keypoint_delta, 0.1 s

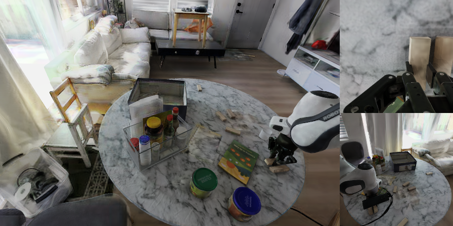R 489 587 427, 0 100 -1, 15 -1 -99, 24. Camera 609, 4 63 78, 100 -6 0

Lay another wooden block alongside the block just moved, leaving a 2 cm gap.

R499505506505499477498499523
